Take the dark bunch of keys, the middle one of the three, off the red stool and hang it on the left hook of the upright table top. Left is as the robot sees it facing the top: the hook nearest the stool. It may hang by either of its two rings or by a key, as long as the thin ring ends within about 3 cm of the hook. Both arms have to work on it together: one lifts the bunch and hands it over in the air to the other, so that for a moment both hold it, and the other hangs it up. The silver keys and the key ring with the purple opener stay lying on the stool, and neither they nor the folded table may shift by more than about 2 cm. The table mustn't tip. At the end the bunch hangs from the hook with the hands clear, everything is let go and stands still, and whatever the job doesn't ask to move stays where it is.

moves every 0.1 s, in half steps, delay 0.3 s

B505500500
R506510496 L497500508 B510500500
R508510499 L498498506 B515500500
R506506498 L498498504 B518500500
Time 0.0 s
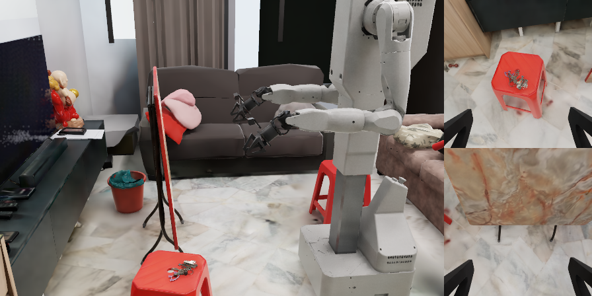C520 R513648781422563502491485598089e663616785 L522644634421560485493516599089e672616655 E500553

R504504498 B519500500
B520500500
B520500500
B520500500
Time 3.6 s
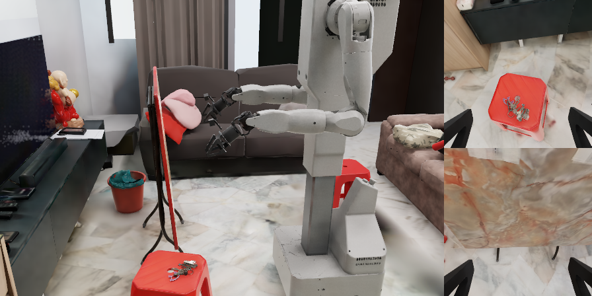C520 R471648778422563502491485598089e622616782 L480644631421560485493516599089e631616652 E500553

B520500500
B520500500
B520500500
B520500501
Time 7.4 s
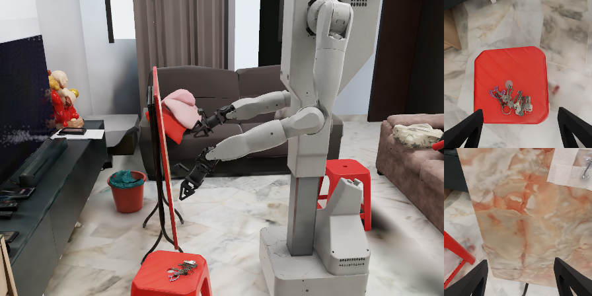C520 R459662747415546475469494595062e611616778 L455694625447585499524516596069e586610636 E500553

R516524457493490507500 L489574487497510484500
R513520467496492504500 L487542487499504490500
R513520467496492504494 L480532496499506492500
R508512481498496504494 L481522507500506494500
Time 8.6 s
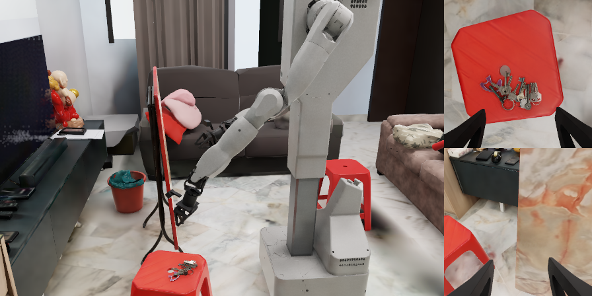C520 R465671730415536461457498590051e612619775 L449718619464593503539512591065e546595644 E500553

R509526483 L494550496499504492500e480548502
R510530475496494504500 L488550499496506496500e488556501
R510528481 L480542498500504494500
R509522485 L488534495502502494500
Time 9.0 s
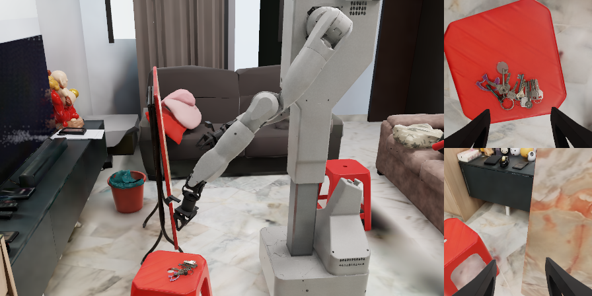C520 R467672725416533457454499589046e614626775 L453726618471596502543511590056e542599644 E500553

R510524477498494504494 L495544494498504496495
R510522481498496504494 L491542493499506492495
R512528473498494504500 L500554494496506494500
R510524481498496504500 L496546494499504492500
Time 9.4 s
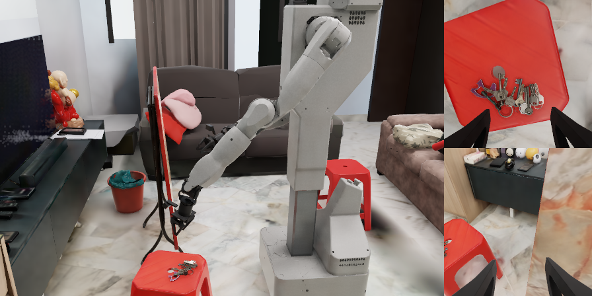C520 R468675721417531454451500587045e616635775 L450732619473596503546510588055e540606645 E500553

R505520492 L492532495501502492500
R509526483498494502500 L494538496498504496500
R509520483498494502500 L487534491498506494500
R507518489 L495534494501504492500
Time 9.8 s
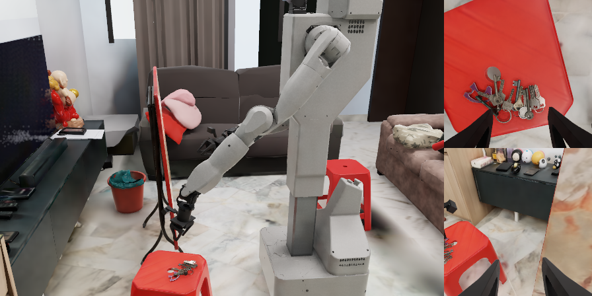C520 R469677717418528451449500586040e617644776 L450739619479598503549508587051e538614645 E500553

R510522477498494504495 L497546490496504496500
R508524481498496504495 L489542489498504494500
R512530473496494504500 L499550492496506494500
R509526483498496504500 L497542492499504492500
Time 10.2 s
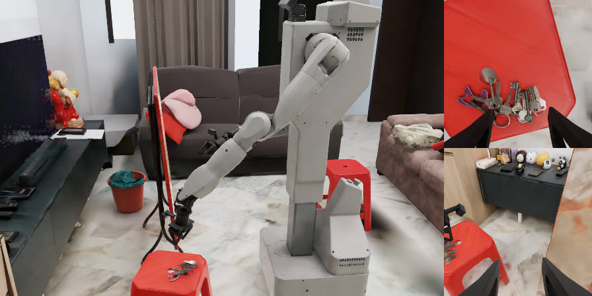C520 R470678714419526448446500584039e618652776 L449744619483598504552506585051e537621644 E500553

R505520492 L489530491501502492500
R508522481498494504500 L491538491498504496500
R508520481498494504500 L487536487498506494500
R507518485 L495534492499504492500
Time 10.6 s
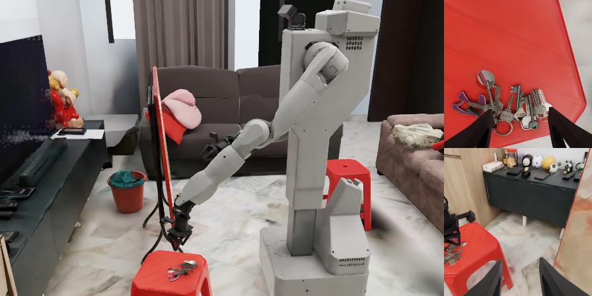C520 R472681710420523445444500583035e618662776 L449751618488599503555504583051e535629644 E500553

R510528471496494504494 L497546490502502494494
R516536449493488509494 L499558490502504502494
R513532463496490506500 L499546490502504500500
R508530479498494502500 L499532492
